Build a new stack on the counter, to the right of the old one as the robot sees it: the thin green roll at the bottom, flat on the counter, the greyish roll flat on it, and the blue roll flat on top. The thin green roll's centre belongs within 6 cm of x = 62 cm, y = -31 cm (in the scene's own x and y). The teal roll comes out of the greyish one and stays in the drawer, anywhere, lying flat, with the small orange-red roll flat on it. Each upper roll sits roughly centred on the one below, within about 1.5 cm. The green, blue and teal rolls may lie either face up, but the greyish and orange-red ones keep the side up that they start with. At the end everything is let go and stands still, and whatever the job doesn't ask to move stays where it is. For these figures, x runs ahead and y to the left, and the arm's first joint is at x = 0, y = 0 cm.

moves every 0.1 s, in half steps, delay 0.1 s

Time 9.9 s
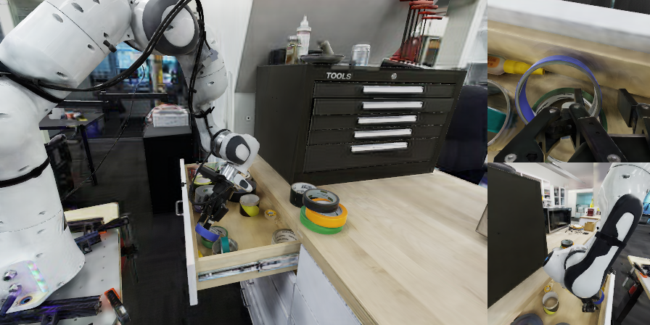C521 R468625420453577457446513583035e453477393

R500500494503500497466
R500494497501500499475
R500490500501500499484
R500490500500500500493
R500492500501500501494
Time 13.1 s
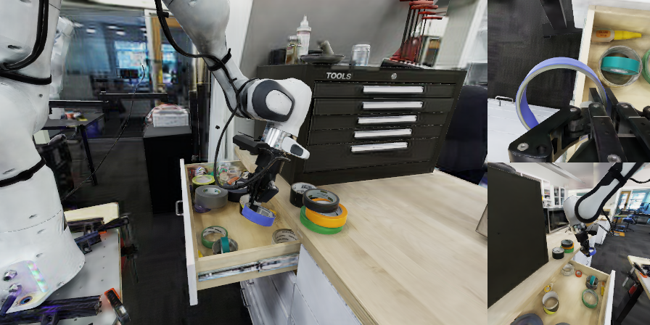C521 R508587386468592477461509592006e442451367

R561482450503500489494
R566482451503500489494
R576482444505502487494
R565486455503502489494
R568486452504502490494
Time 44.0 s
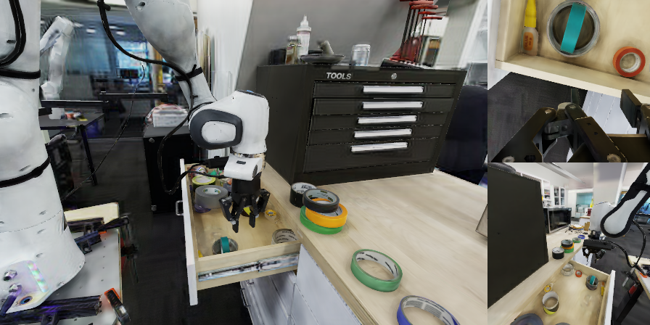C521 R502599384499600499589502546043e431445367

R444544540499534496500
R454540533499530496500
R465538525499524496500
R474536516499518496500
R480532511499514496500
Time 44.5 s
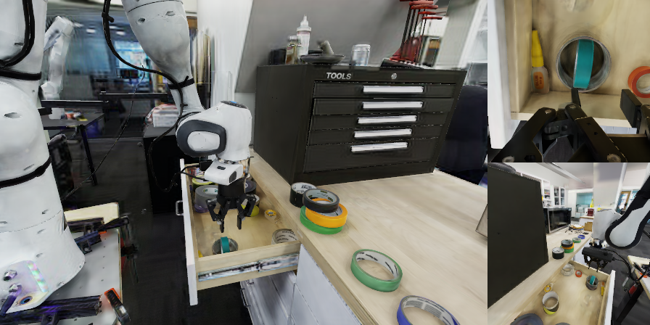C521 R493606391498600500595502531043e431447372

R484528507499510496500
R486524505499510496500
R487520507499508496500
R489518505499508496500
R489518505499508496500
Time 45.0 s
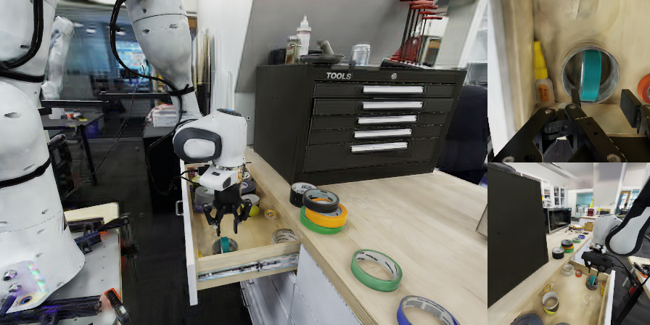C521 R491611393498600499596502527043e434450375

R491516505500508494500
R493512504500506494500
R496508501499506496500
R497504497499504496500
R499500496499504496500
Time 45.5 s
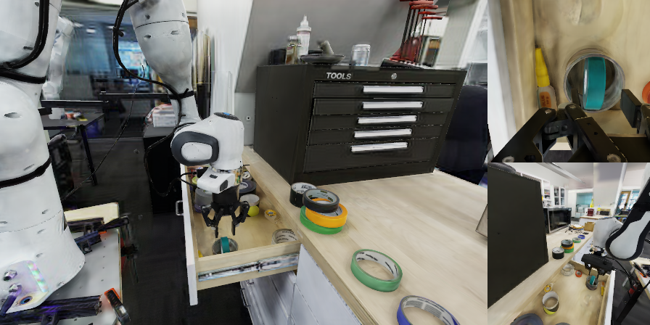C521 R489613394498600499597502525043e435451377

hold
hold
R499500496
R497500497
R496500498
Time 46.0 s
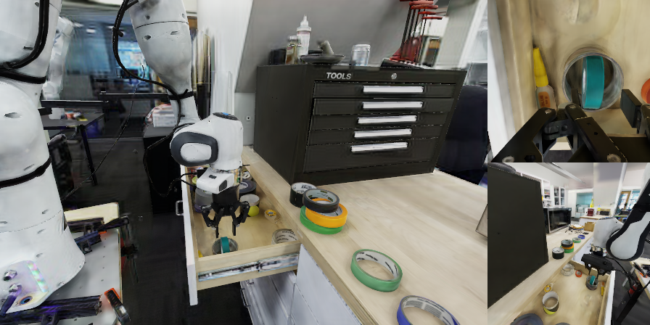C521 R490613394500600499597500523043e435451377

hold
hold
hold
R503498497
R503498497
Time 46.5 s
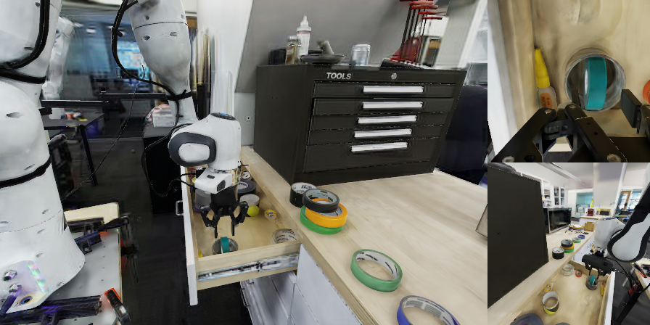C521 R489613394500600499597500523043e435451377

hold
hold
hold
hold
R501516501501502501500
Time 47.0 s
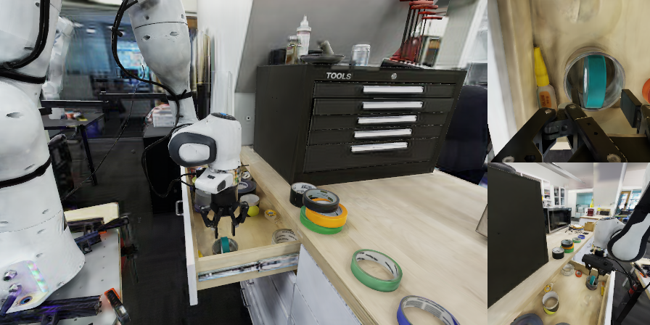C521 R489613394501600499597500523043e435451377

R503534500
R503546500
R504556502
R507552504
R508546506
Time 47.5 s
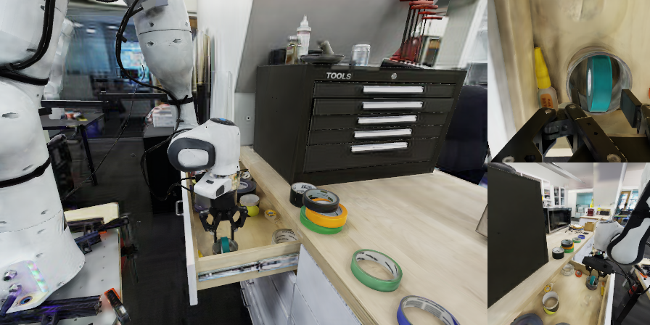C521 R489617393500600498597500522043e437453378

R510534507
R510526507
R508518509
R508514509
R507510507
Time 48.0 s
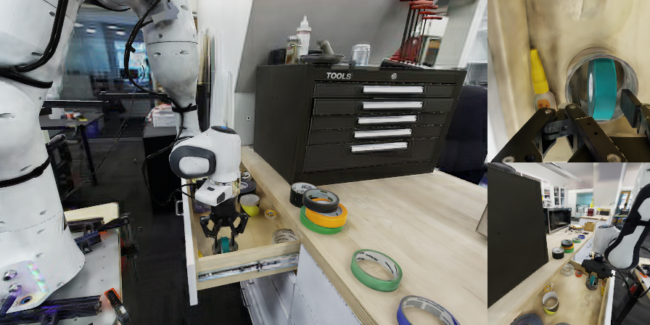C521 R489621393500600498597500522043e441457380

R505510509
R504510507504502502460
R504510507504502502460
R504508504503502500460
R504506502503500500469
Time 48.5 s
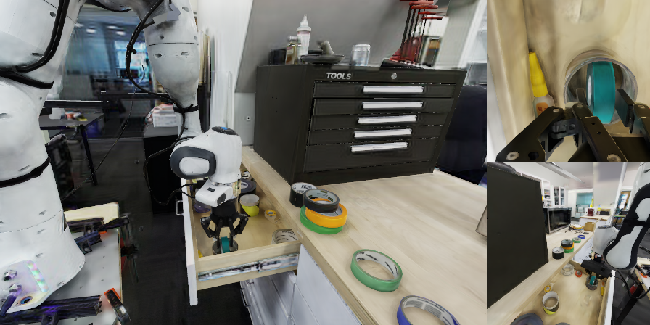C521 R489622393500600499598500522027e442457380

R501504501500500500478
R501504501500500500479
R501504501500500500479
R501504501500500500479
R501504501
R501504501
R501504501
R501504501
R501486501
R501468501
R501428501
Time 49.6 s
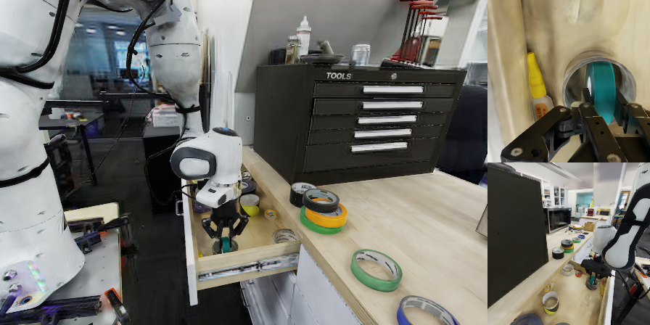C521 R490622393500600500598500522021e442457379

R499390501
R491376511494488506490
R481372521488478511490
R472398529483470517490
R474426533478464521490
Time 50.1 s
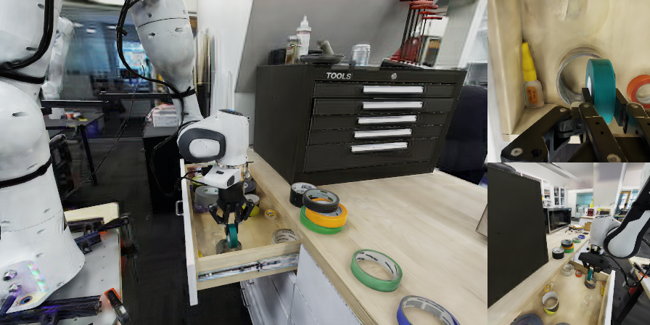C521 R494609396500600496595501530021e434451378

R481454535475462521490
R491472531471460519490
R498484527470458518490
R505492523469456516490
R508498520467454518490
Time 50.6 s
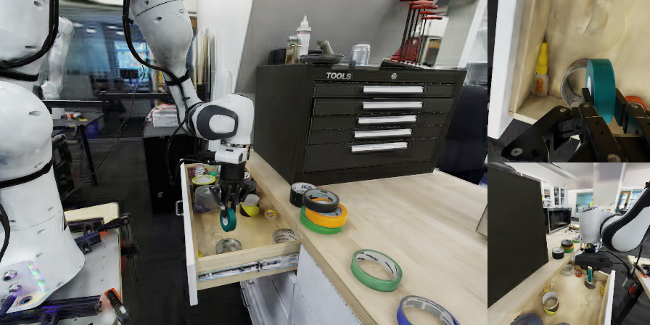C521 R491602404492598483584516553021e429449379

R509502521467454518490
R509502521467454518490
R511502523467452518490
R512502521466452516490
R514502520466452516490
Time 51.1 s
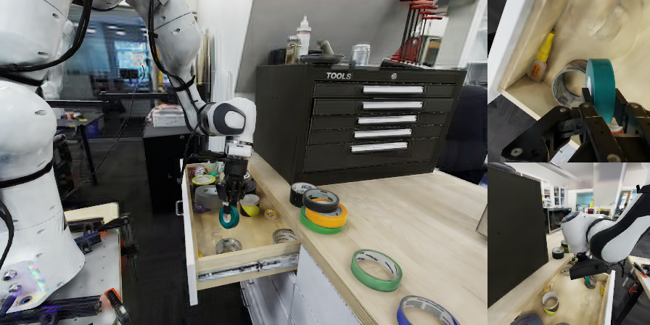C521 R492604411490594466562533571021e431455388

R515504519464452515490
R517504517466452513490
R518506516466452513490
R518506513466452513490
R518508513466452513490
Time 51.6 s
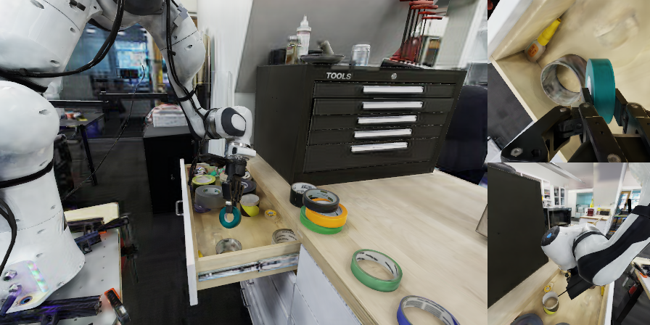C521 R493608417493586450535549580021e433464398

R520510512464452512490
R521514510464452512490
R521516508464452512490
R521520505466454511490
R523518501469460508490
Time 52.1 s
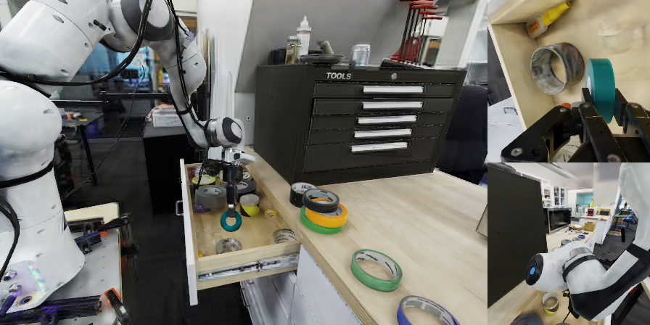C521 R494616421502577437504563577021e434475407

R523510498473466504490
R521502496477478499490
R521494493483486497490
R520488492486492494490
R520486492489494494490
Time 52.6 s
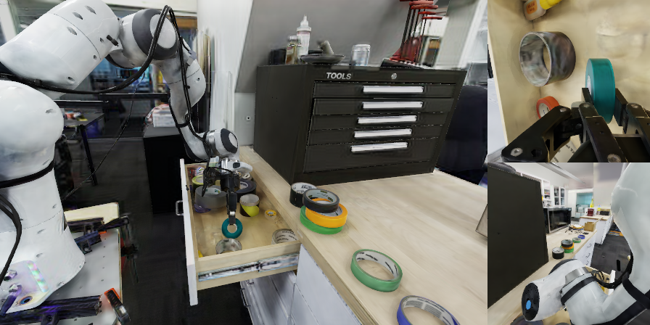C521 R494624422509572431489569571021e435483412

R517486492489496494490
R517490492490496493490
R517494492490496493490
R517494492490496493490
R517494492490496493490
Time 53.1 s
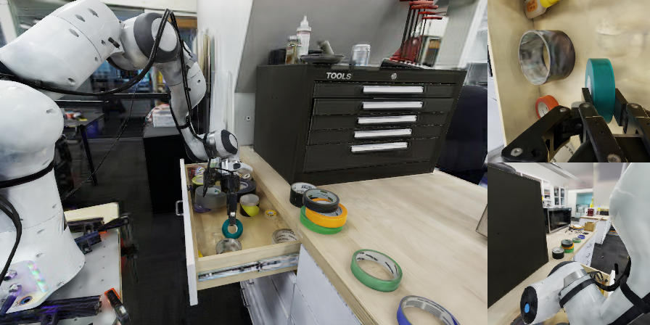C521 R494624422509571430488570570021e435485413

R516494490493496493490
R516494490493496493490
R516494490493496493490
R516494490493496493490
R516494490493496493490
R516494490493496493490
R516494490493496493540
R516494490493496493540
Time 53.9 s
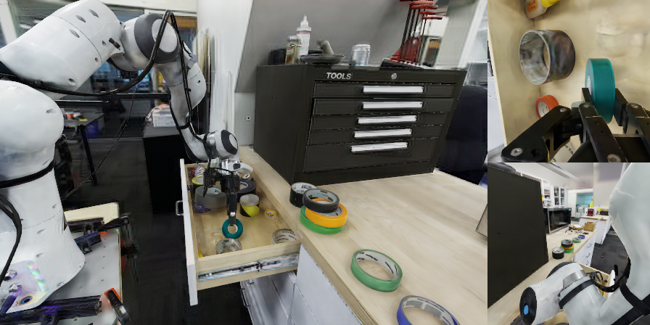C521 R494624423509571430488571570021e435485413

R516494490493496493540
R517490492493496493540
R516484496496498493540
R513480499496500493537
R509480497497502494529
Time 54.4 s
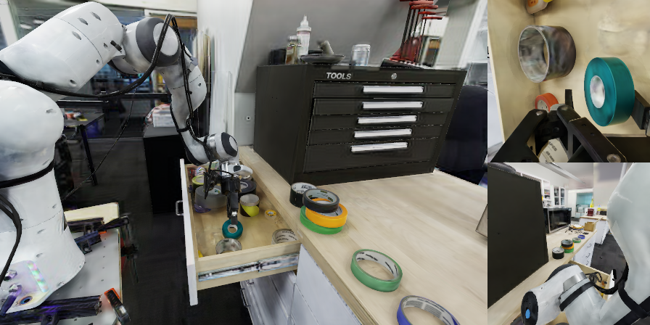C521 R496626422511569429487572568059e435487414

R504482496497502497520
R497486494497502497511
R496488496
R494492497
R494494497
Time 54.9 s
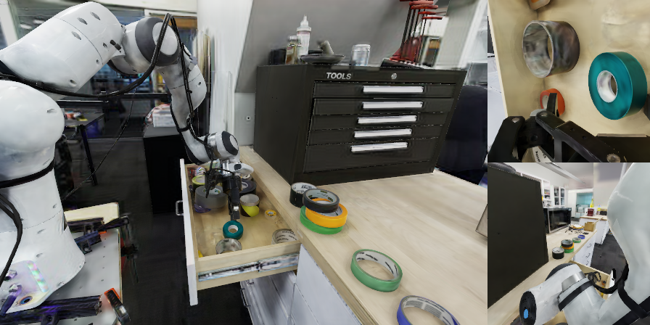C521 R497624422512568428489573567084e435487414

R497496497
R497496497
R497498497
R496500496
R496500496
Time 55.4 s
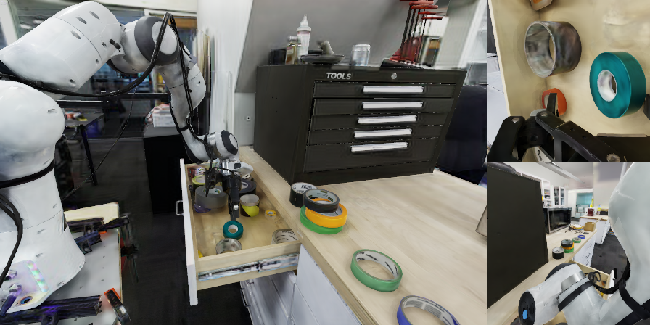C521 R497623422512568428489574567084e434486414

R500480511
R502460528503500503500
R522462506514494506483
R539474480525490509483
R542490460529488511485
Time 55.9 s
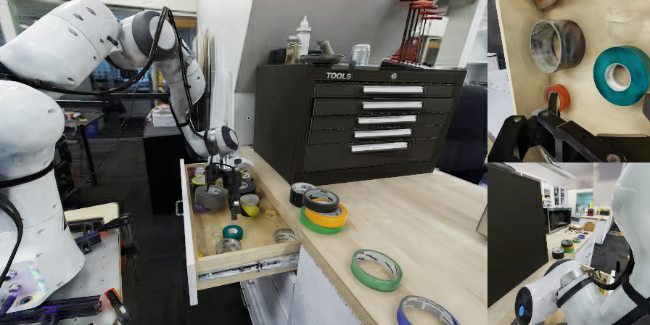C521 R498619423513569429489572568077e434483412

R548506437538486514477
R548514429545484515483
R547518428551480515469
R544516427553478515478
R541514433551480515480
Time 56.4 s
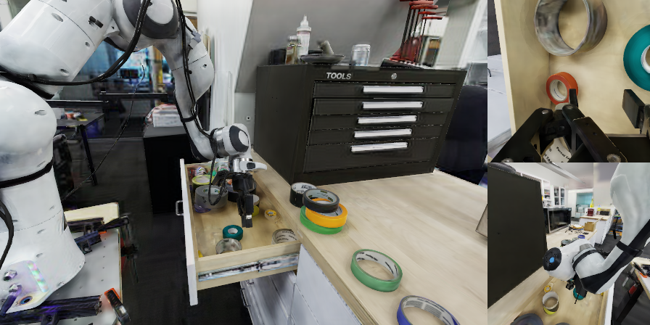C521 R508620411512584447479554581043e440473401

R535510444545482512489
R531510457538484511495
R520508481530486508500
R516514493522490506500
R513518502517492503500
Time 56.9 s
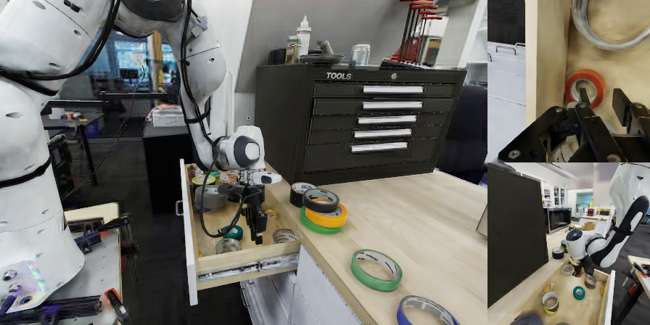C521 R514622399510594468469534589027e448467388

R511520506514494503500
R514522506513496502500
R515524505513496502500
R518526502513496502500
R518530502513496502500
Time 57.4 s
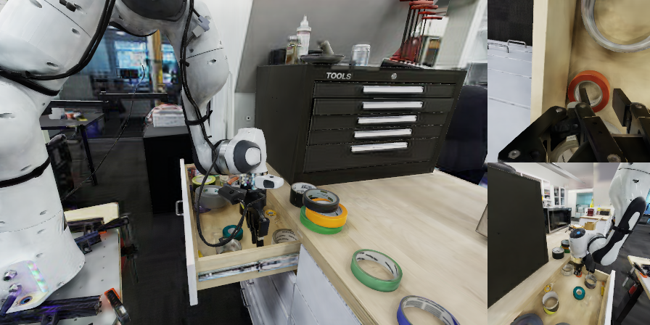C521 R515624397509596472466529589027e450467385

R520532500510498502500
R517528506510498502500
R515524510508498500500
R515522516508498500500
R515520516508498500500
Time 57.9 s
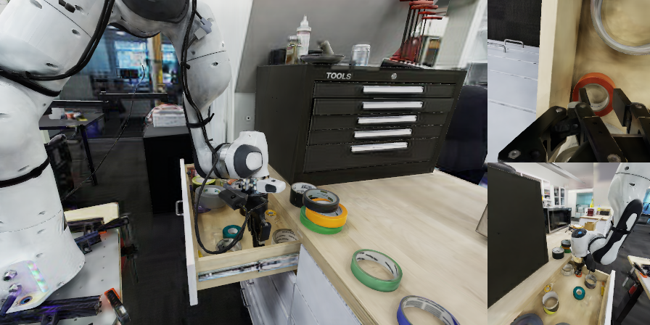C521 R515625395509596474465527590027e451468383

R515518516507498502500
R515518513507498502500
R515518510
R515514507
R511510506
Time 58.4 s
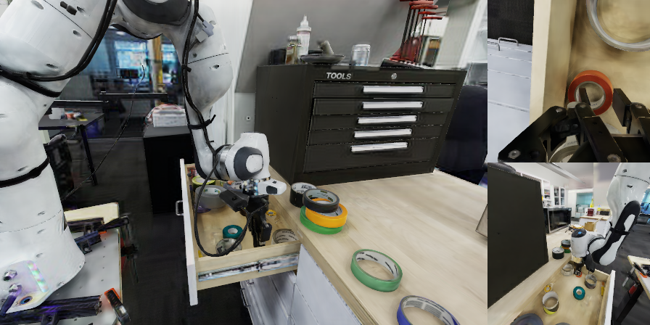C521 R516627396508597477464524590027e453469383

R507504504
hold
hold
R497496500
R497496497
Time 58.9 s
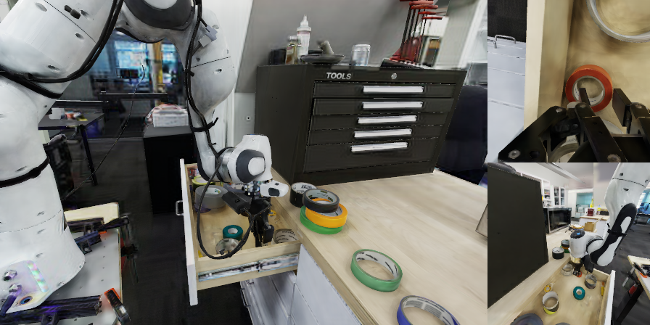C521 R518628397509597478464524590027e454470383

R497496497
R497496497
R497496497
R497496497
R497496497
R497496497
R497496497
R497496497
R497496497
R497496497
R497496497
R493496501499502499500
R491496505
R491502505
R494508506
R497514503
R500518500
R503520500
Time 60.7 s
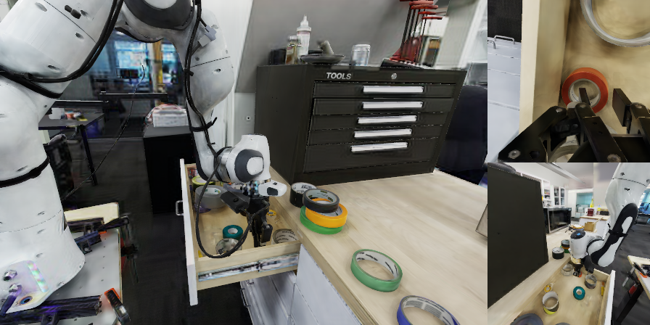C521 R516628398508597478464524590027e453470384

R503524500
R504524502
R506524503
R507522504
R508520506
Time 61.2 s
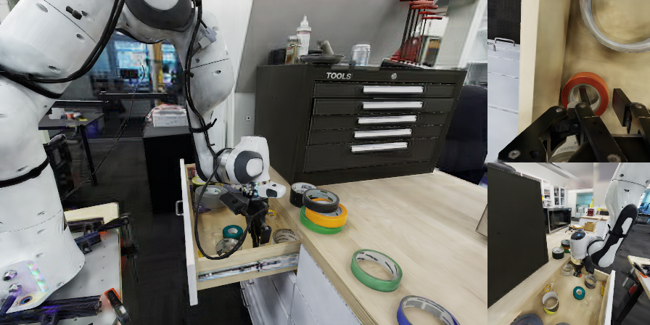C521 R516629397508597477464524590027e454471384

R510518504
R511518506
R511516506
R511514506
R508508503500500497473
